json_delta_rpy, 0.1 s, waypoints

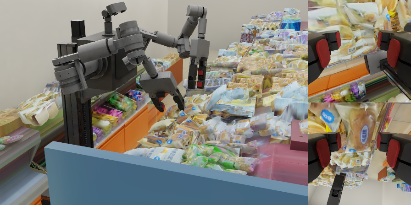R 287 186 138, 16 58 -80, -98 1 -19, 106. L 370 410 206, 0 -26 -97, -26 -93 25, 106. Camera 853 -1681 880, -32 88 -34, 94 34 0

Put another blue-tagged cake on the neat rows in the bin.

{"right": {"position": {"x": 2.4, "y": 5.1, "z": -8.0}, "rotation": {"roll": 0.4, "pitch": 0.1, "yaw": 0.1}}, "left": {"position": {"x": -0.6, "y": 0.0, "z": 0.5}, "rotation": {"roll": -0.1, "pitch": 0.1, "yaw": -0.2}}}
